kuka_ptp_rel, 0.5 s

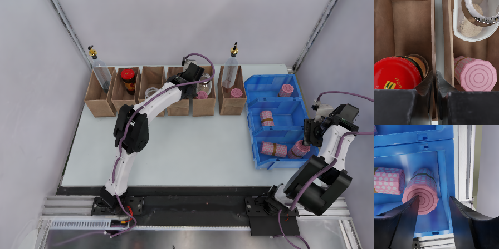R joints -40 76 58 -47 -12 -32, 230 -472 129, 44 -10 -89, -10 -99 7, 46. L joints -36 130 116 -38 -24 -26, 490 24 125, 70 0 -72, -1 -100 -1, 3. Camera -170 7 951, 51 2 -86, 1 -100 -2

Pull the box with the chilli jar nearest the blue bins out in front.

R: PTP_REL {A1 -0.04, A2 -0.66, A3 11.99, A4 -15.01, A5 -0.18, A6 -0.04}
R: GRIP(44.3)
L: PTP_REL {A1 -5.65, A2 -13.71, A3 -18.51, A4 2.66, A5 -4.49, A6 -6.99}
L: GRIP(0.0)
